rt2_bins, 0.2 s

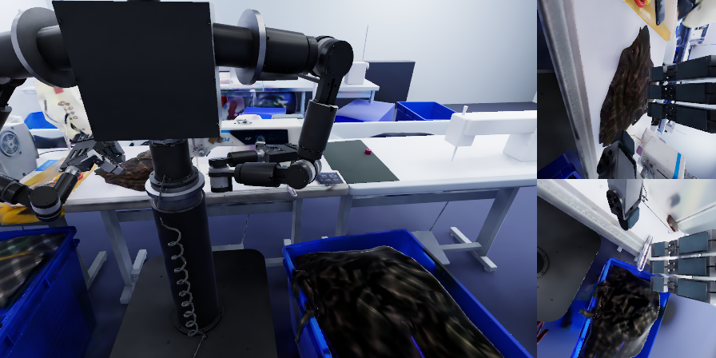R 176 -336 63, -4 7 -100, 24 97 6, 51, tips -110 -61 134, -115 -119 134, -91 -139 135, -66 -157 128. L 232 264 120, 31 -43 -85, 90 42 11, 48, tips -110 61 134, -113 118 134, -87 136 133, -65 156 126. Camera -812 -185 621, 87 -10 -49, -11 -99 0

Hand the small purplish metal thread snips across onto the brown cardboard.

0 128 116 121 117 106 137 143 128 128 128 128 128 128 128 128 128 128 128 128 128 128 128 128 128 128 149 128 128 128 128 128 128 128 128 128 128 128 128
